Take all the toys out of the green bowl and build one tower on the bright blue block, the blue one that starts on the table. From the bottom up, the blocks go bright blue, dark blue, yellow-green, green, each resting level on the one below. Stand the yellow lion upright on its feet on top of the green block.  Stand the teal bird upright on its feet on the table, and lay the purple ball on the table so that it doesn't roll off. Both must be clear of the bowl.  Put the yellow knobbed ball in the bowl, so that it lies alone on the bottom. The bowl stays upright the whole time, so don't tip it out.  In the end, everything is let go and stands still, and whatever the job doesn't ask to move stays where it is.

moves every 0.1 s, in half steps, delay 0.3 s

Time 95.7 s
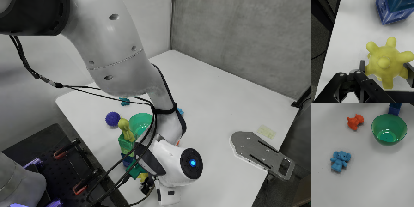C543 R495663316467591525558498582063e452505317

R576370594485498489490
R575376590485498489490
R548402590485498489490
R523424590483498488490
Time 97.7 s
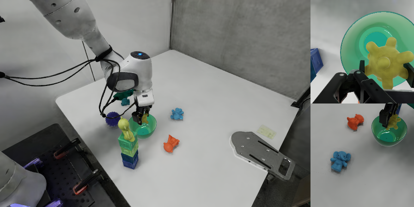C543 R486648379499600500550500586063e420497341

R499496498
R499496498
R499496498
R499496498
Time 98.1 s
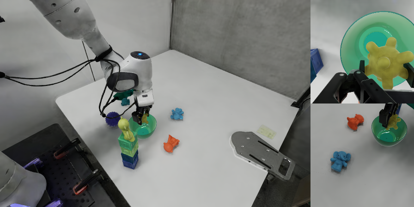C543 R486648379499600500551500586063e420497341

R498496499
R498496499
R498496499
R498504499
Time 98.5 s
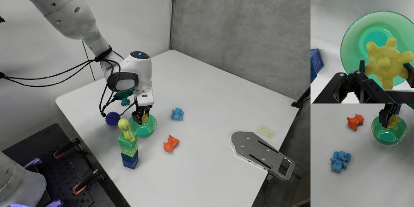C543 R486648379499600500552501586063e420497341

R498510499
R500528500
R500546500
R500568500
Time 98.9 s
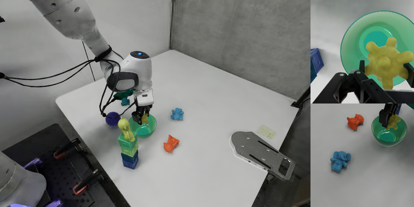C543 R486648379499600499551501586063e420497341

R502588501
R505594504
R511592505
R512578508
R512566510
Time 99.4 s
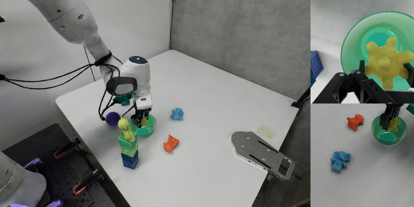C543 R485654378500600498552501586063e422500343

R509550511
R509536511
R507526511
R505522510505498504490
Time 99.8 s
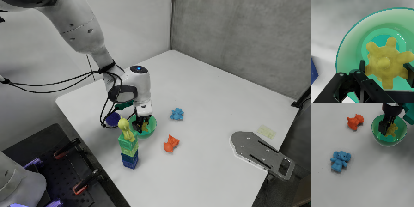C543 R486663377500600497552502585063e426506347

R503520509505498504490
R503518509
R505518506503500503525
R503514503502500501525
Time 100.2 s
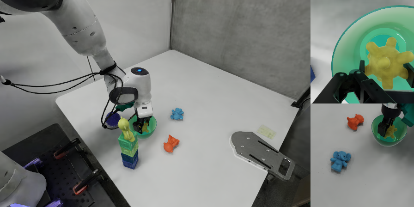C543 R486665378500600498552502586063e427508348

R501508502500500500525
R499502502500500500518
R498494501500500500510
R498488499
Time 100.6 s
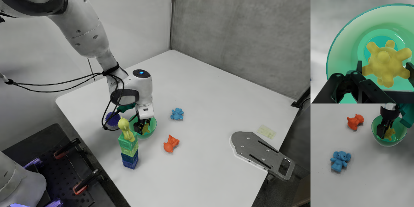C543 R487667379499600499552501586074e429509348

R498476499
R497462497
R495432496
R494404494
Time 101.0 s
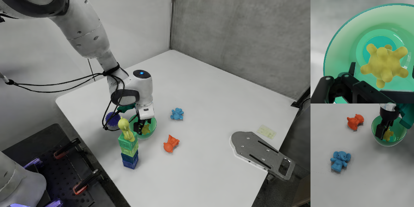C543 R487667379499600500552501586088e429510348

R486382490
R477370485
R470386481496502505500
R467406477494502505500
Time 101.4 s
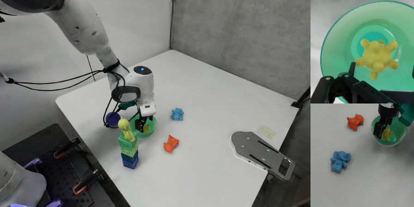C543 R490661381501600501551499586088e427507347

R466438475494502505500
R468464474494504505500
R472480477493504504500
R473486477493504504500
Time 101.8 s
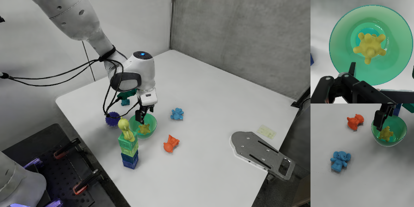C543 R490647382501600502550497587088e422498342

R477486480493504504500
R479486481493504504500
R482484484495502503500
R486486490
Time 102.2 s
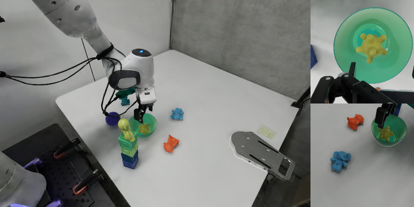C543 R489645381501600502550498586088e420496340

R491490495
R497494497
hold
R504502501
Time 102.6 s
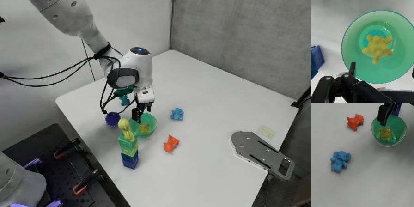C543 R487644379500600499551501586088e419495339

R504504501
R503504503
R503504503
R503504503
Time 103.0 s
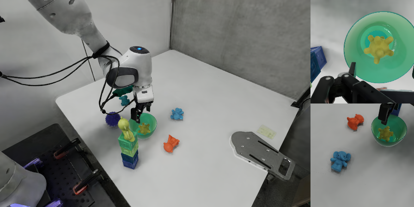C543 R486643379499600499551501586088e418494338

R503504503
R503504503
R503504503
R503504503
R503504503
R503504503
R503504503
R503504503
R501502502
R501502502
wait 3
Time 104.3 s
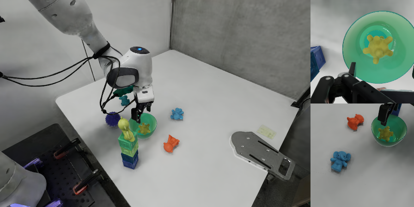C543 R487644379499600499551501586088e419494339

done
